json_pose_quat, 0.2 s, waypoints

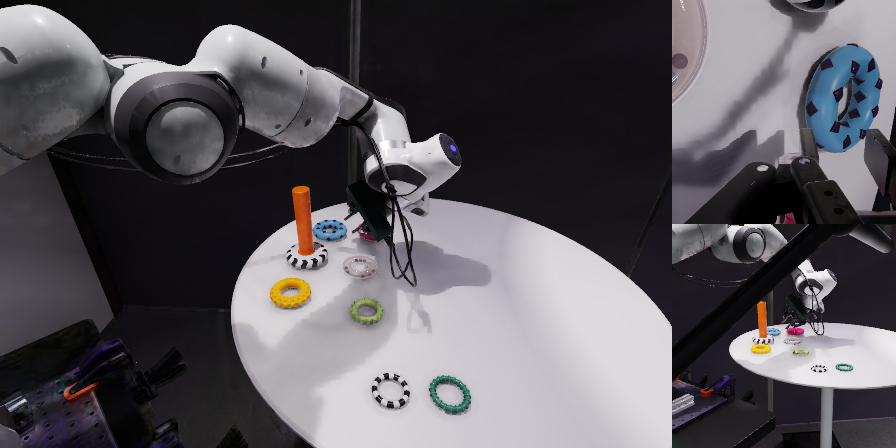R 761 62 69, -1 70 -72, 0 72 70, 34. Camera 180 -472 501, 61 63 -48, 71 -70 -1
{"arm": {"position": [0.761, 0.062, 0.069], "rotation": [0.003, 0.004, -0.926, -0.377], "gripper": 0.034}}

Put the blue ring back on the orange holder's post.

{"arm": {"position": [0.763, 0.079, 0.051], "rotation": [0.005, 0.003, -0.927, -0.375]}}
